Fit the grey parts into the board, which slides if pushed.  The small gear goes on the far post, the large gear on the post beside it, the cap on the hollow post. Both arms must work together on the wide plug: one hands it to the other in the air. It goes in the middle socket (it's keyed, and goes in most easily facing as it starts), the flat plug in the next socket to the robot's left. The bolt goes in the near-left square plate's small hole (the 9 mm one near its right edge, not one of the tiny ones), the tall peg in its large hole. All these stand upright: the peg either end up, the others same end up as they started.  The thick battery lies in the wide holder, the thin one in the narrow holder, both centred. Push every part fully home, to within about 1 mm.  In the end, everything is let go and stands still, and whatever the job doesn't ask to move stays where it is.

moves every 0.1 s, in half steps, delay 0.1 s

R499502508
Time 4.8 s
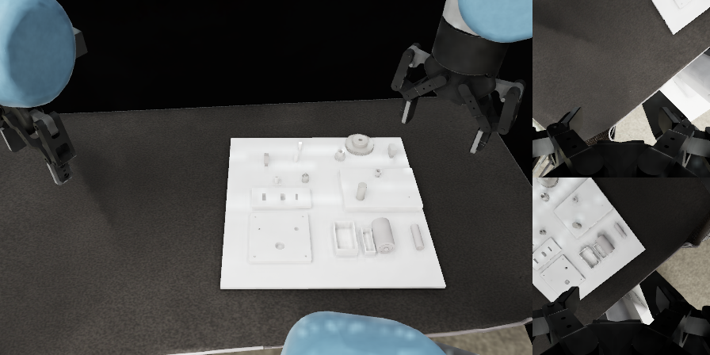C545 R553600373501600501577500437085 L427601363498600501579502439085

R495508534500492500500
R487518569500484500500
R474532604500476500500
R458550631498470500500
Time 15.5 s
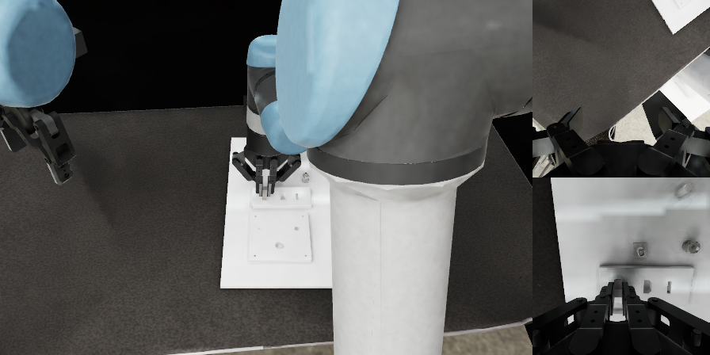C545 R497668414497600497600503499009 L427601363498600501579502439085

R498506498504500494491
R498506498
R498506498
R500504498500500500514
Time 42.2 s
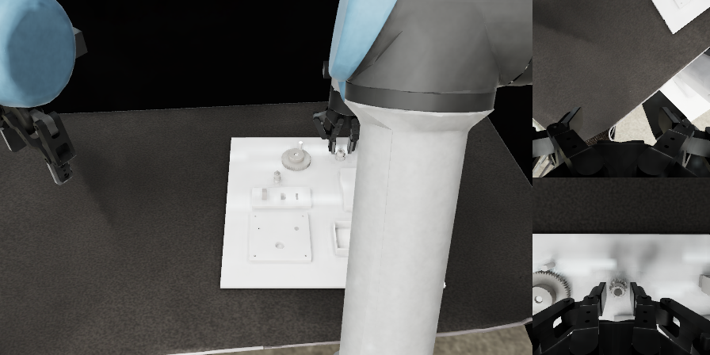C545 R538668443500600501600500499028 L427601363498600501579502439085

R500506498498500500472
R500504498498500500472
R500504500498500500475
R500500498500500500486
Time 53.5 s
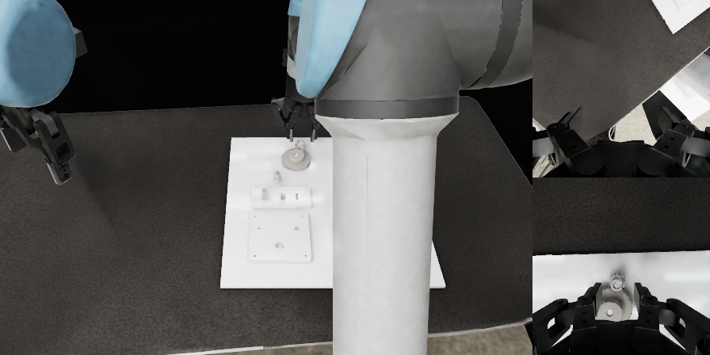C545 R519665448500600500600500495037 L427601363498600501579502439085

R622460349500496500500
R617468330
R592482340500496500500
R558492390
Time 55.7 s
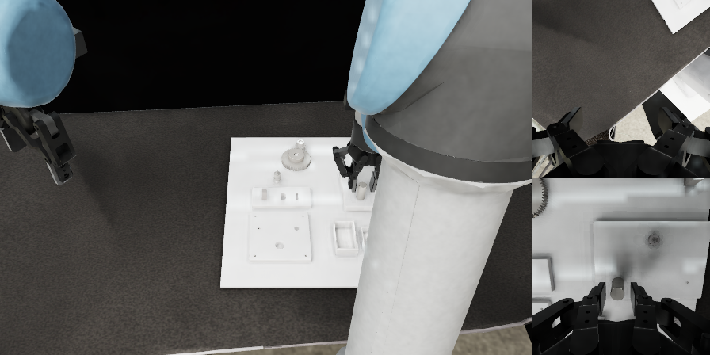C545 R544664411500600501600500498029 L427601363498600501579502439085

hold
hold
R500500500
R500498500500500500471
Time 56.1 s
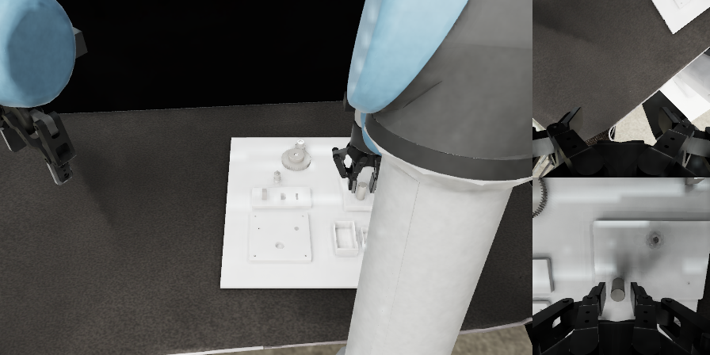C545 R543664411500600501600500498029 L427601363498600501579502439085

R500498500500500500471
R500498500500500500473
R500498500500500500485
R500498500500500500485
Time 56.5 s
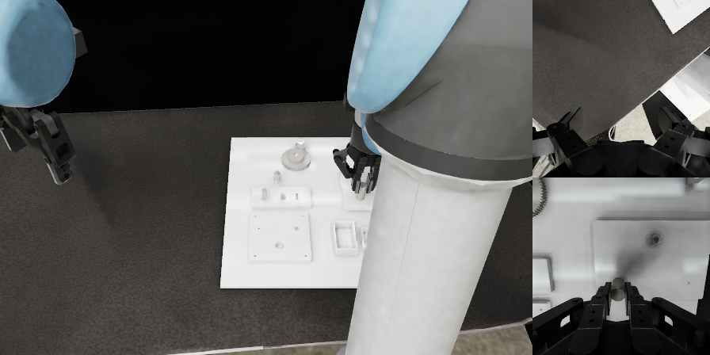C545 R543664411500600500600500498015 L427601363498600501579502439085

R500498500500500500485
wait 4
R500496502
R500494502
R500486504
R500480504
R500474504
R500472502
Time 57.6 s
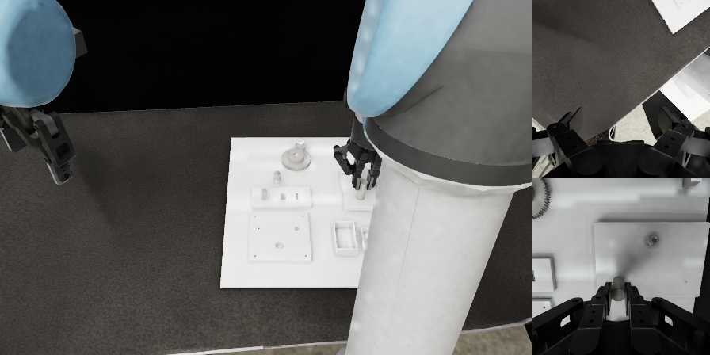C545 R543662411500600500600500498015 L427601363498600501579502439085

R500480502
R500490502
hold
hold
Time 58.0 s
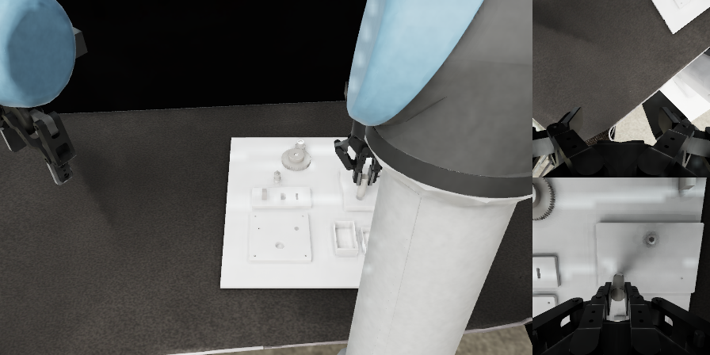C545 R543659411500600500600500498015 L427601363498600501579502439085

R471500490498500502490
R405502453492500503490
R331502403484500503490
R296504360478500500490
R317502350478500498490
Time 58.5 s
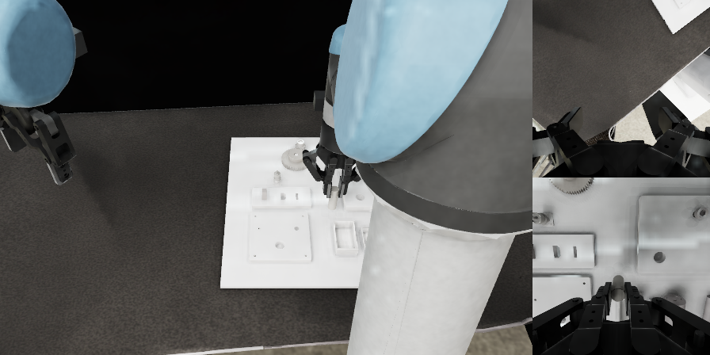C545 R524659401499600494600501498015 L427601363498600501579502439085

R378502385484500497490
R446502442492500499490
R487502483
R500502496
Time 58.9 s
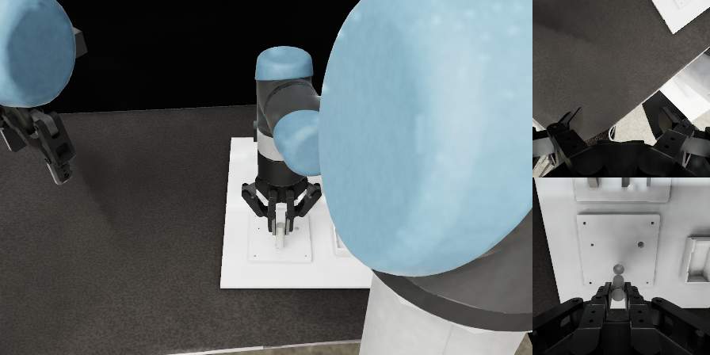C545 R503659383500599485600500498015 L427601363498600501579502439085

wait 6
R500504504
R499506508
R499508510
R501506508498500498490
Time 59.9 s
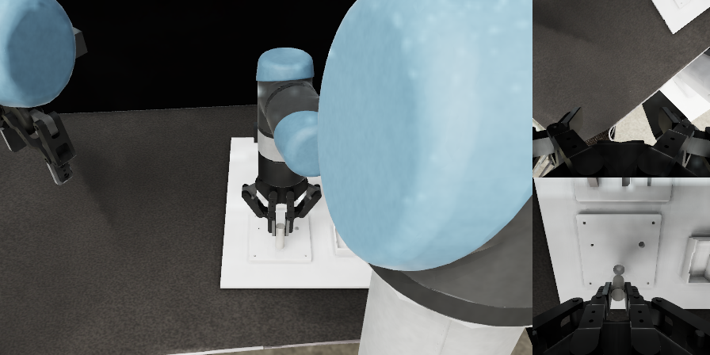C545 R503660383499599485600500498015 L427601363498600501579502439085

R501506508
R501506508
R499508508
R499506508
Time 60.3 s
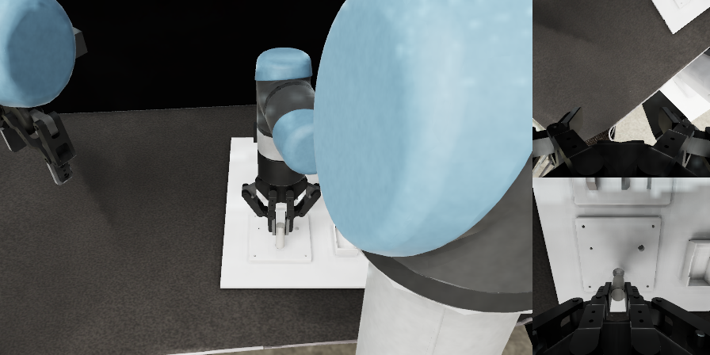C545 R503660384500599484600499498015 L427601363498600501579502439085

R500506506
R500506506
R500508504
R502506504
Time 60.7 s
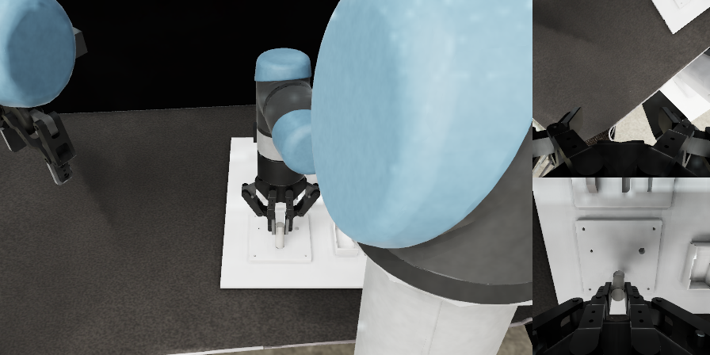C545 R503661385500599484600500498015 L427601363498600501579502439085

R502506504
R502506504
R500508504
R500506504
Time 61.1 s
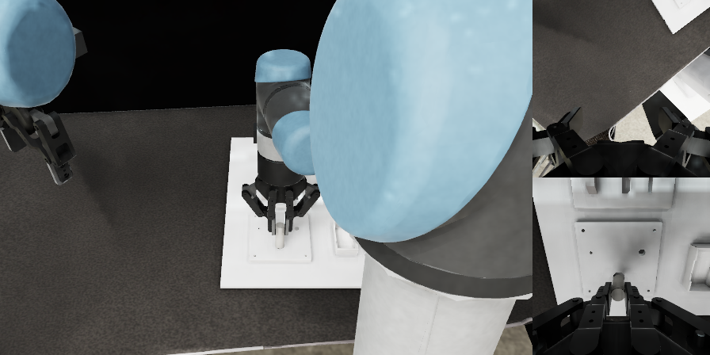C545 R503662385500599484600500498015 L427601363498600501579502439085

R500504504
R502504504
R502504506
R500504504
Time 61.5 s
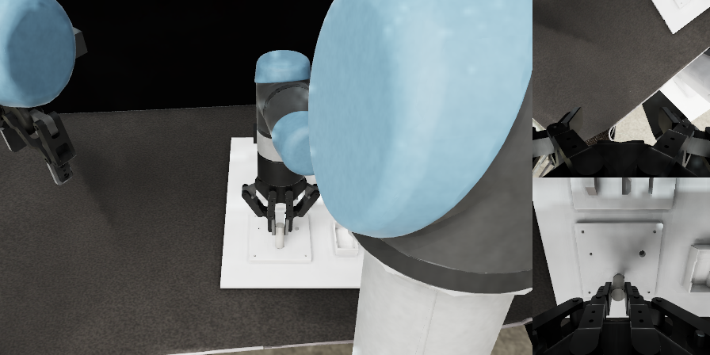C545 R503662386500599484600499498015 L427601363498600501579502439085

hold
R500502502
hold
R500504502
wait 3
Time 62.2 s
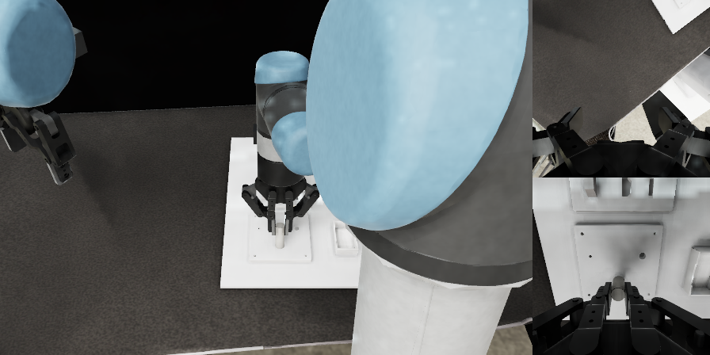C545 R503663386500599484600499498015 L427601363498600501579502439085

hold
R500500498506500500490
R500500494514500501490
R501500492522500500490
R501500490522500500490
R499502492518500499490
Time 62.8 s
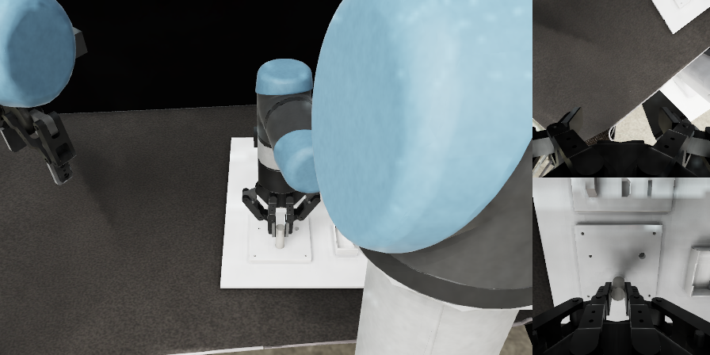C545 R503663385500600493600500498015 L427601363498600501579502439085

R498502494512500501490
R500502496
R500502496
R500500498500500500514
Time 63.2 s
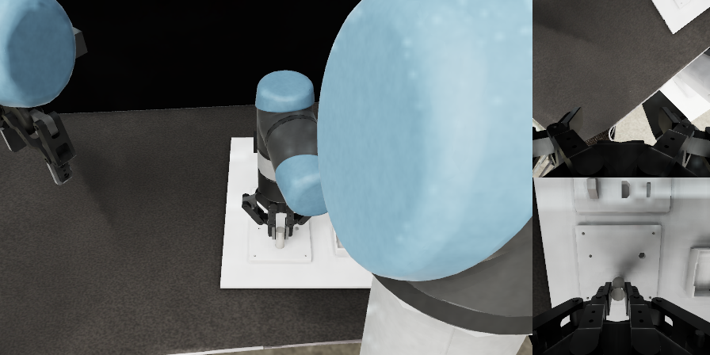C545 R503664385500600500600500498015 L427601363498600501579502439085

R500500498500500500509
R500500496500500500509
R500500496
R500488498
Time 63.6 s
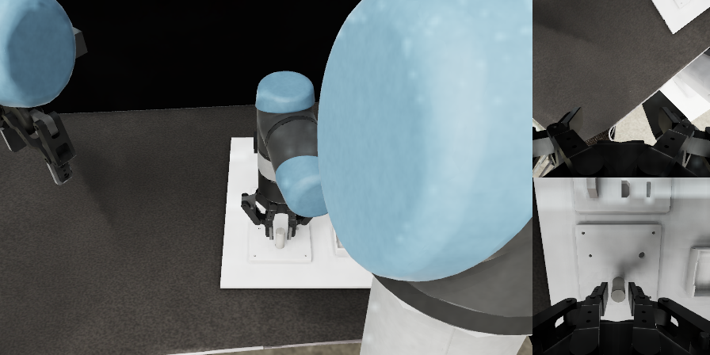C545 R503664384500600500600500498024 L427601363498600501579502439085

R500478500
R500470500500500500510
R498468500500500500510
R498478502500500500508
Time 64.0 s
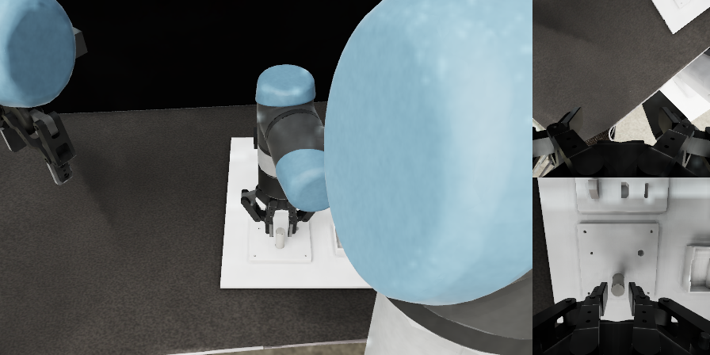C545 R503661384500600499600500498029 L427601363498600501579502439085

R500488502
hold
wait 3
R516500523
R560502581
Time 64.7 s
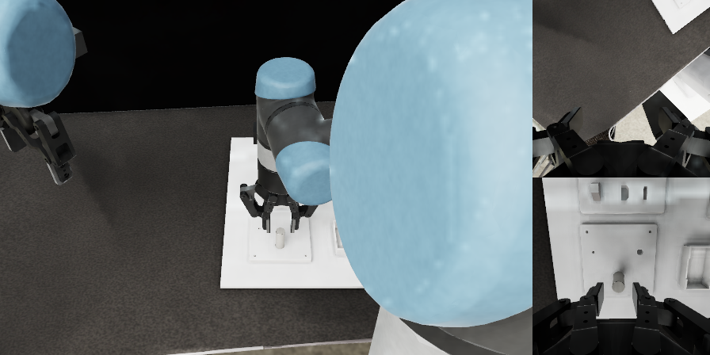C545 R503659385500600499600500498033 L427601363498600501579502439085

R627508648
R693516687
R731524682
R726528643502500500500
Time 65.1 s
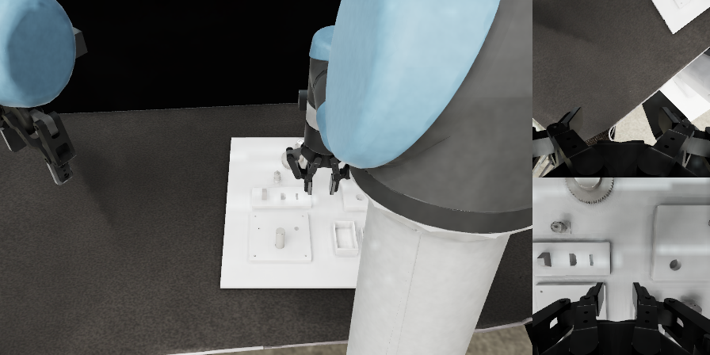C545 R528660411500600500600500498033 L427601363498600501579502439085

R666524589
R580516536
R519508507
R498504498
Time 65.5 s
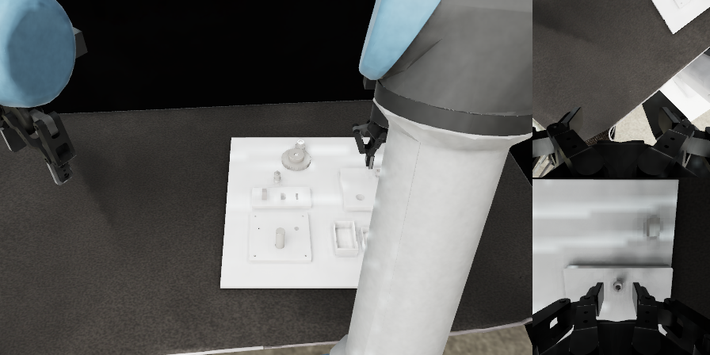C545 R555663426500600501600500498033 L427601363498600501579502439085

R500504498
R500504498
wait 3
R500510500498500500492
R500518500498500500492
R500522500500500500493
R500518500
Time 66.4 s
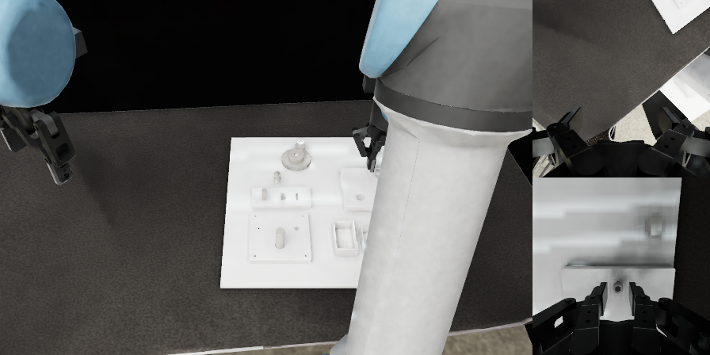C545 R555665426500600500600500498025 L427601363498600501579502439085

R500512498
R500510498
R500506500
hold
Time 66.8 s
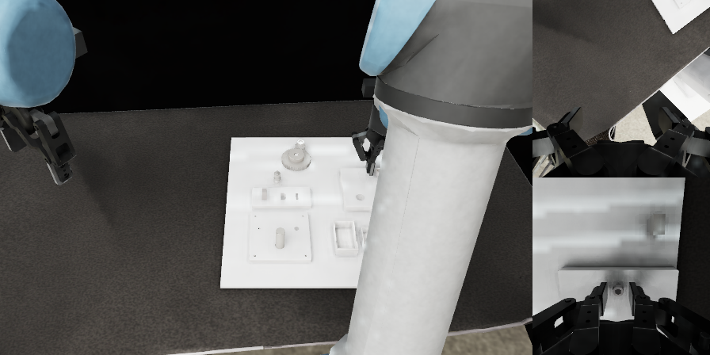C545 R555667426500600501600500498025 L427601363498600501579502439085

hold
R500500500
R500500500500500500474
R500500500500500500474
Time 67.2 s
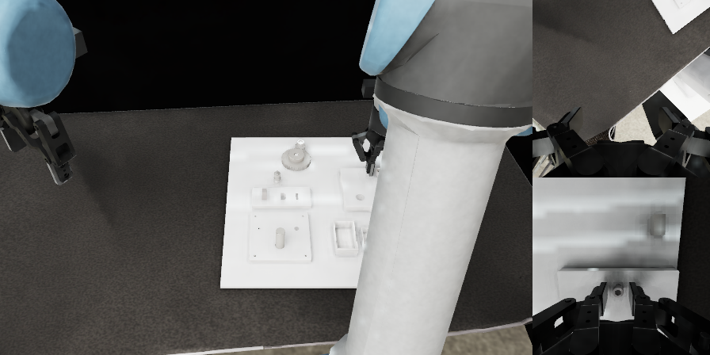C545 R555668426500600501600500498024 L427601363498600501579502439085

R500500500500500500476
R500498498500500500489
R500498498500500500488
R500498498500500500488
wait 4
R500494502
R500492502
R500484504
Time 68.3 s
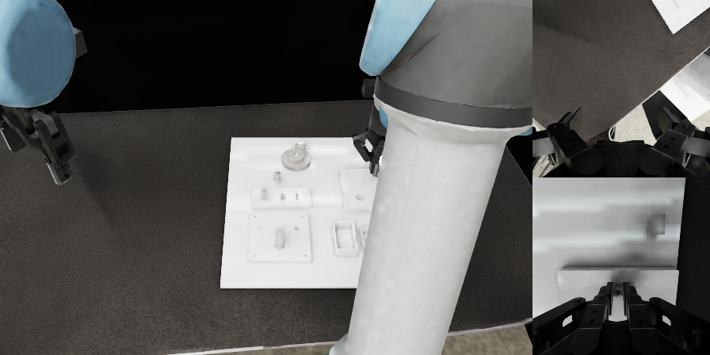C545 R555667426500600501600500498011 L427601363498600501579502439085

R500478504
R500470504
R500466504
R500476504
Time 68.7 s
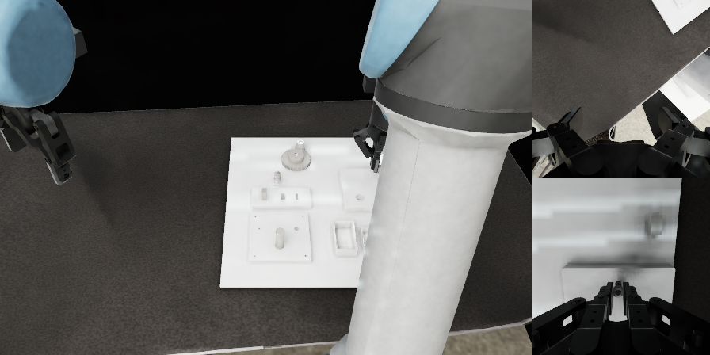C545 R554664426500600500600500498011 L427601363498600501579502439085

R500486506
R500496506
R500496506
R500496504
R500496504
R500498504
hold
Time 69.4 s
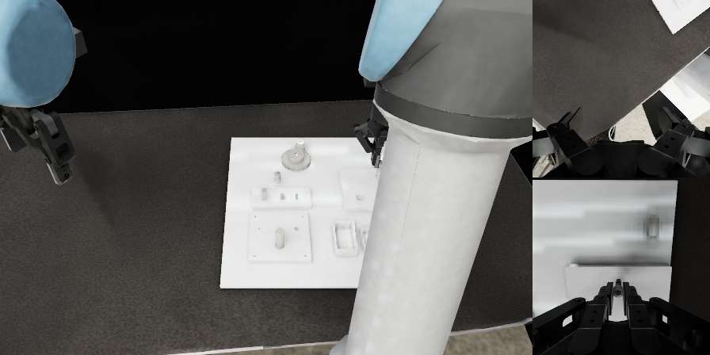C545 R554662426500600500600500498011 L427601363498600501579502439085

hold
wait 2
R469502486496500502490
R396506444488500503490
R316508388478500504490
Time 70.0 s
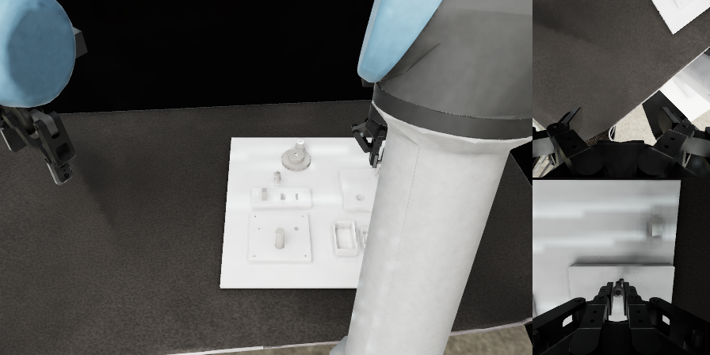C545 R551662424500600499600500498011 L427601363498600501579502439085

R281510341470500502490
R304506331470500498490
R369504370478498496490
R443500436490498497490
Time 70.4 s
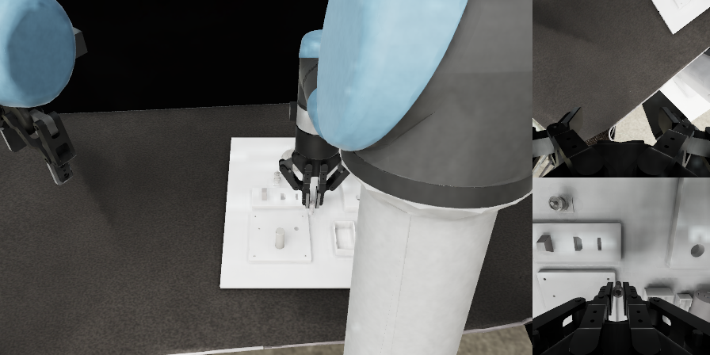C545 R516663399499598482600500498011 L427601363498600501579502439085

R487500483
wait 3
R500502498
R500506500
R502508502
R502508502498502500490
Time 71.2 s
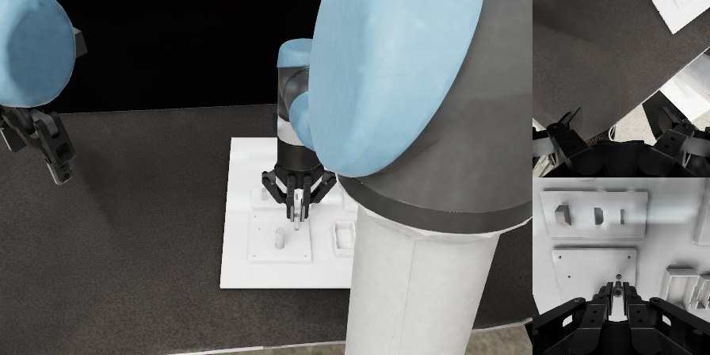C545 R511663394500598480600500499011 L427601363498600501579502439085

R500508502
R500508502
R500508502
R502508502
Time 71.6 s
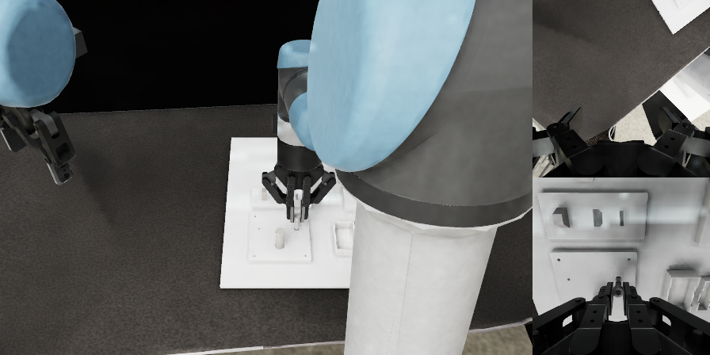C545 R511664394500598479600500498011 L427601363498600501579502439085

R500508502
R500508502
R500508502
R502508502
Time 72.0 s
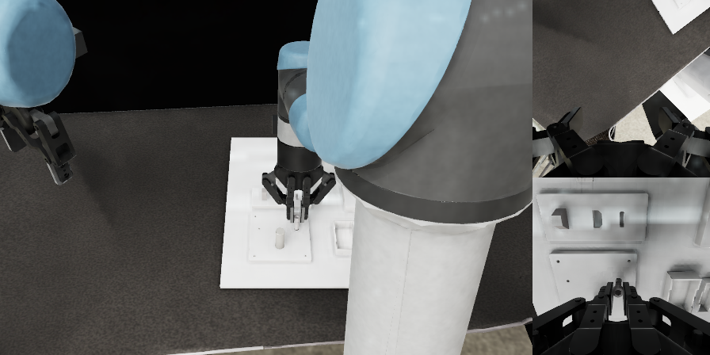C545 R511665394500598479600500498011 L427601363498600501579502439085

R502506502
R500506504
R500506504
R500506504
R502504502
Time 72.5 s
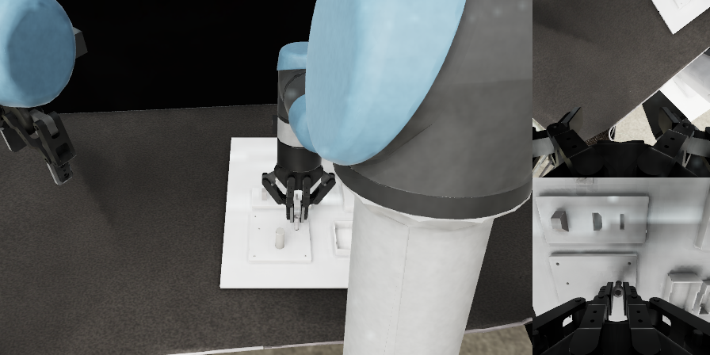C545 R511666395500598479600500498011 L427601363498600501579502439085

R502504502
R500504502
R500504502
R500504502
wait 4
R500500498510500501490
R500500496520500502490
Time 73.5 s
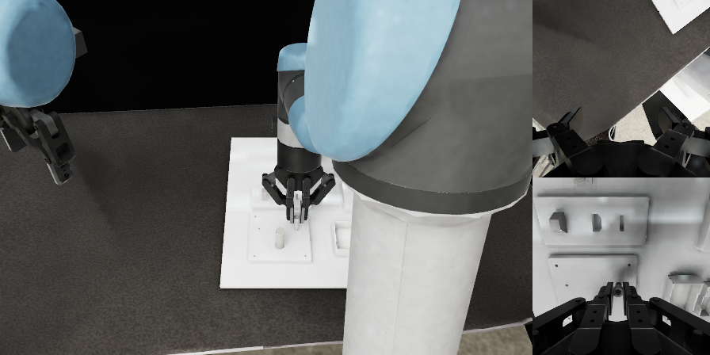C545 R511666395500598479600500498011 L427601363498600501579502439085

R501500492528500500490
R501502492528500500490
R501504492522500500490
R500506494514500499490
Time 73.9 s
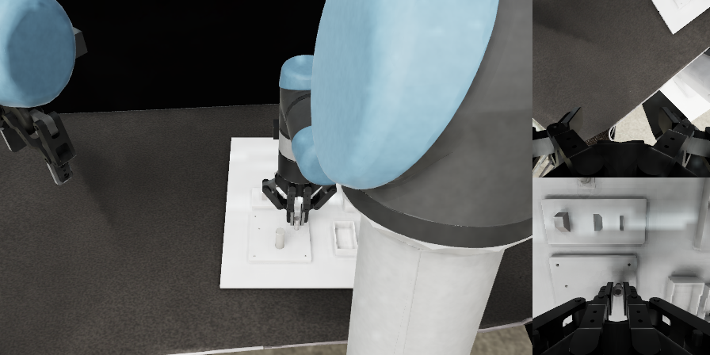C545 R511667394499600495600500498011 L427601363498600501579502439085

R500506494506500498490
R500506496
R500504496500500500514
R500502496498500500509
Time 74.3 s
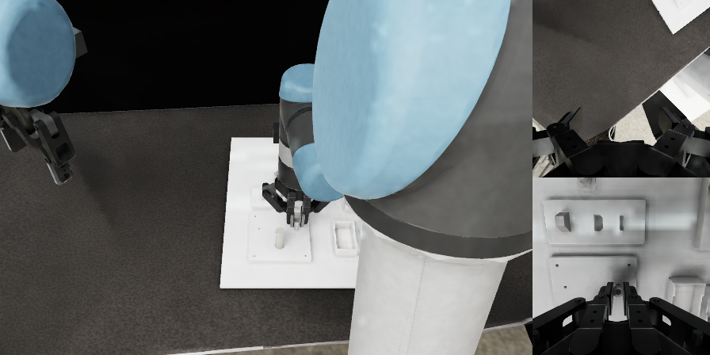C545 R511667394500600500600500498011 L427601363498600501579502439085

R500502496498500500509
hold
R500492496
R500484498
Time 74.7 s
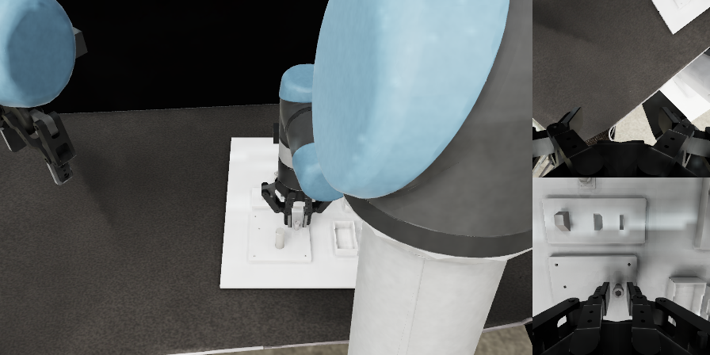C545 R511668394500600499600500498020 L427601363498600501579502439085

R500478498500500500532
R500480500500500500532
R500486500502500500530
R500492502502500500518
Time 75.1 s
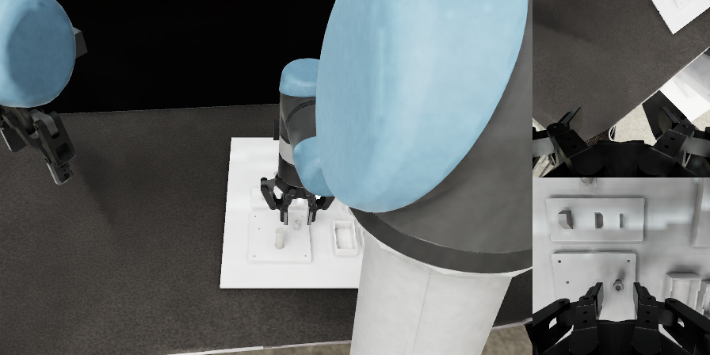C545 R511665393500600499600500498034 L427601363498600501579502439085

R500494502502500500507
R500494500
R500496500
hold
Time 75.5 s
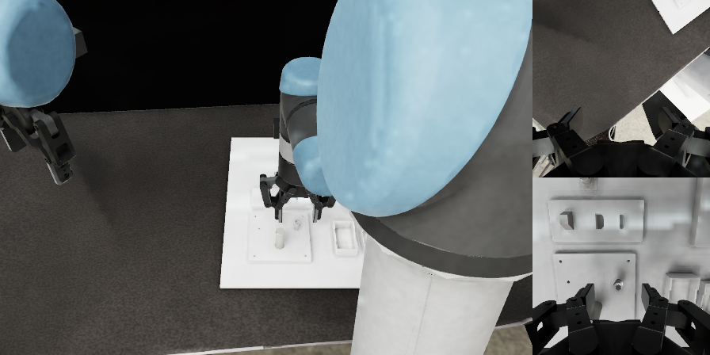C545 R511664393500600500600500498053 L427601363498600501579502439085

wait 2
R518498501
R566496499
R625492493500498500500
R666492480
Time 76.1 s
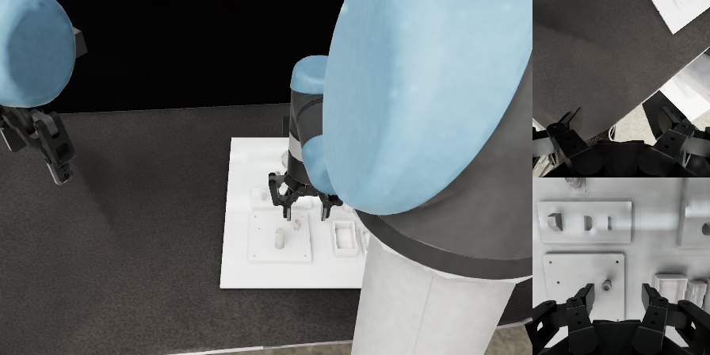C545 R518664394500600500600500498053 L427601363498600501579502439085

R671494469500496500500
R645498463
R597500469
R543500483
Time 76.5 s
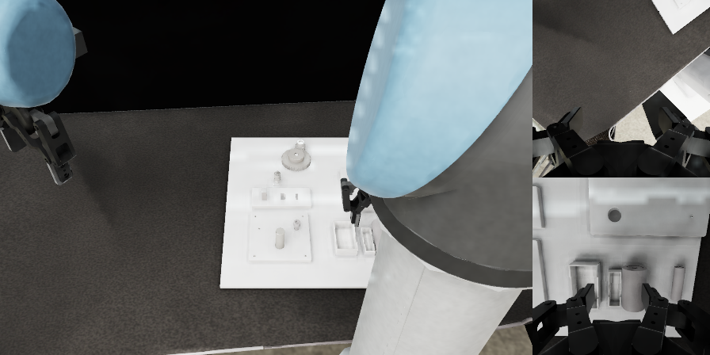C545 R547663389500600500600500500053 L427601363498600501579502439085

R510500495
hold
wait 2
R500512500500500500491
R500520500500500500491
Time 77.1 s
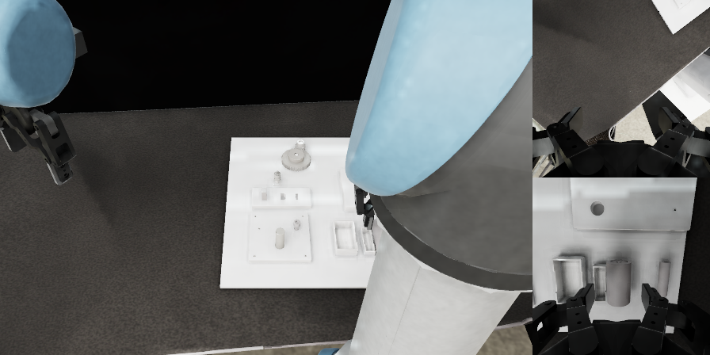C545 R550663387500600500600500500053 L427601363498600501579502439085

R500526498500500500492
R500524498
R500524498
R500522498
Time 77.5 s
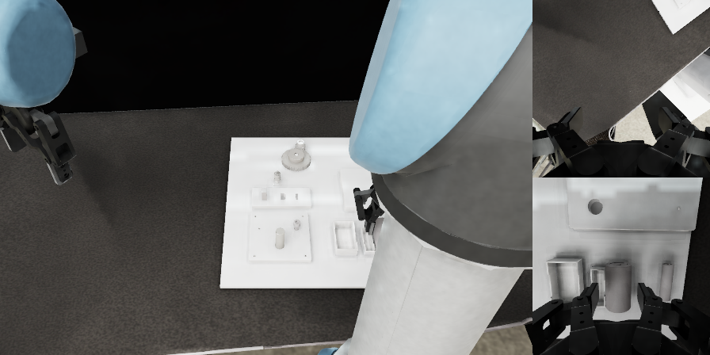C545 R550666387500600501600500500044 L427601363498600501579502439085

R500518498
R500514498
R500508498
R500506498
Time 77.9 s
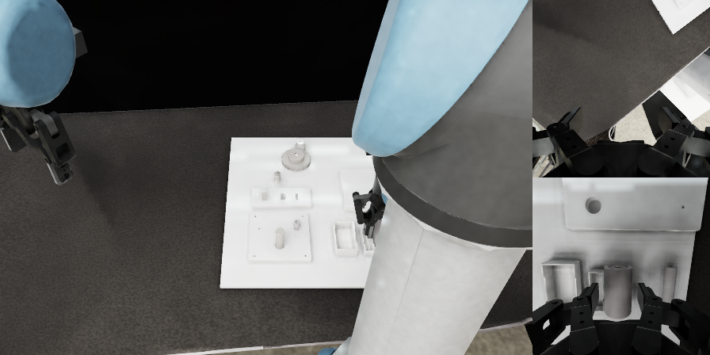C545 R550669388500600501600500500044 L427601363498600501579502439085

R500502498
hold
R500502498500500500460
R500502498500500500460
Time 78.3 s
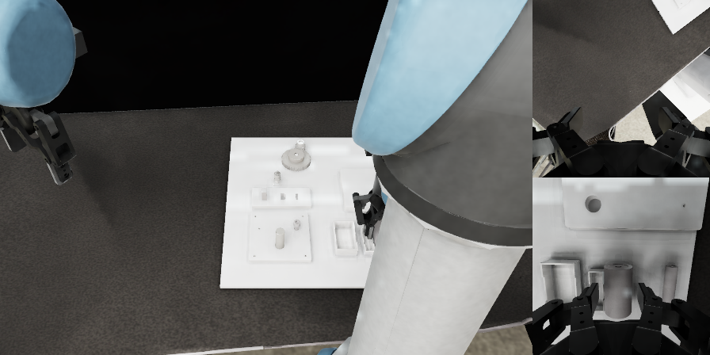C545 R550669387500600500600500500043 L427601363498600501579502439085

R500502498500500500460
R500496498500500500469
R500498500500500500469
R500498500500500500469
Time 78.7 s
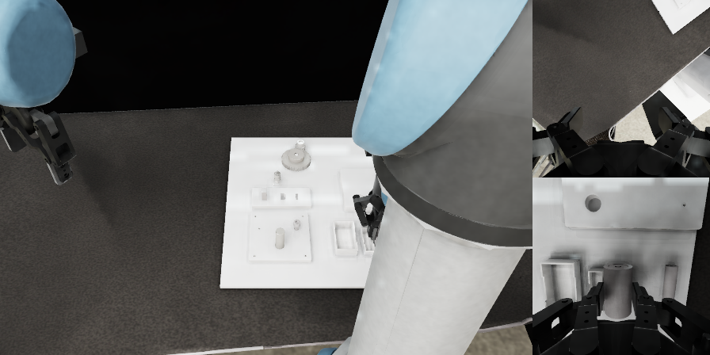C545 R550669387500600501600500500030 L427601363498600501579502439085

hold
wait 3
R500488500
R500476500
R500466500
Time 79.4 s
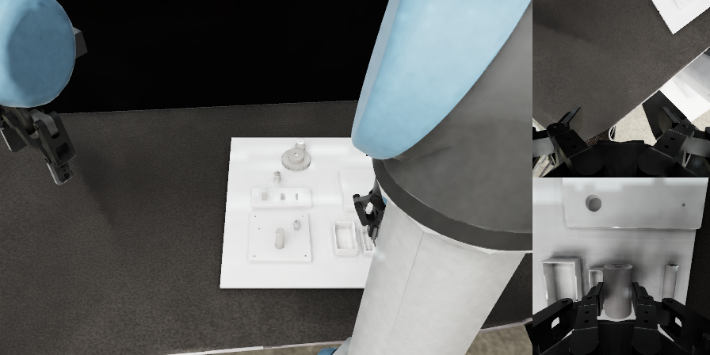C545 R550668387500600500600500500030 L427601363498600501579502439085

R500464500
R500474502
R502486502
R502496502
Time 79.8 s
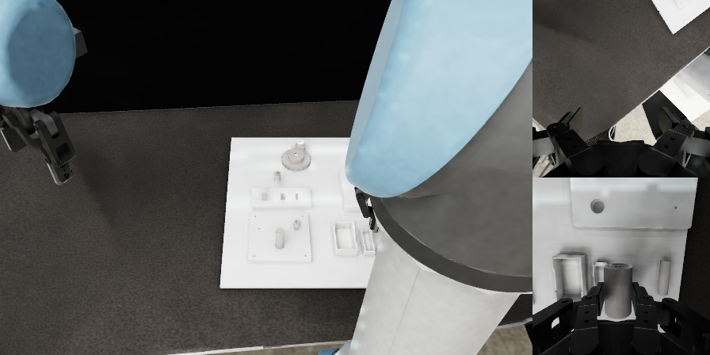C545 R550663387500600500600500500030 L427601363498600501579502439085

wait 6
R464500503
R399500504500502500490
R372500500
R416502498
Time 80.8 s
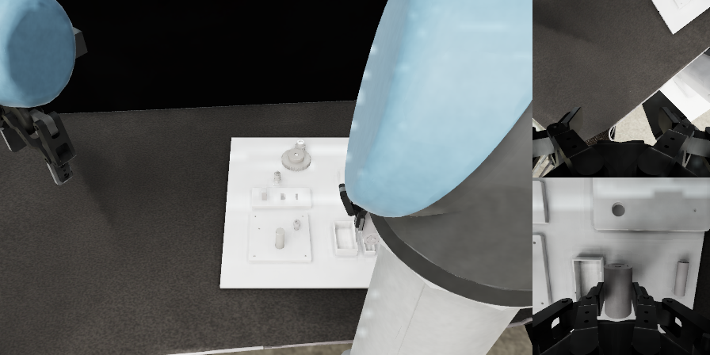C545 R540662387500600501600500499030 L427601363498600501579502439085

R474502498
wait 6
R500506500
R500512500500502500490
R500514500
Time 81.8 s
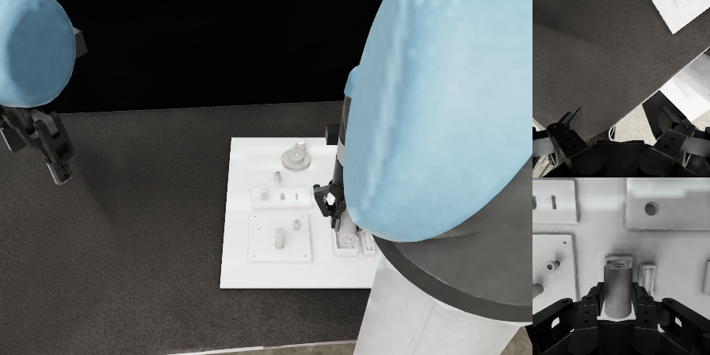C545 R533663387500600501600500499030 L427601363498600501579502439085

R500514498
R500516498
R498518498
R500516500
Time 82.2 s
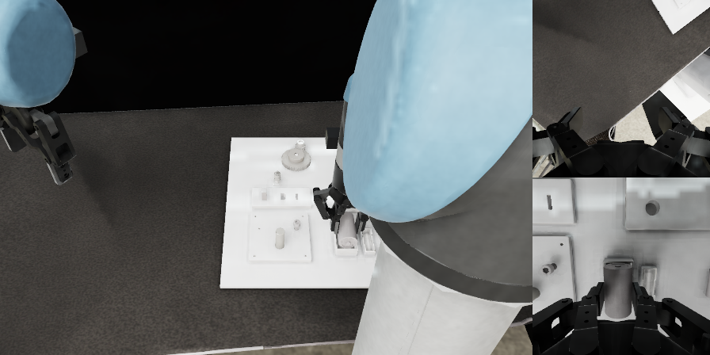C545 R533665388500600501600500498030 L427601363498600501579502439085

R500514500
R500512500
R500510500
R500506500500500500514
